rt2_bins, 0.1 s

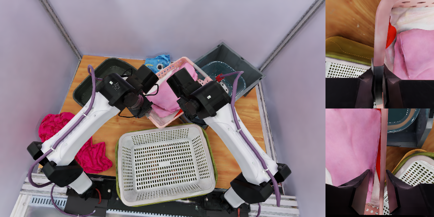R 321 -91 265, 52 -18 -84, -70 -65 -29, 30. L 298 70 238, 35 -2 -94, 65 -72 25, 8. Camera 39 -11 831, 42 2 -91, 8 -100 1

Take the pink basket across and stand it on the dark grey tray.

0 126 126 138 133 123 128 162 128 128 129 128 127 128 255
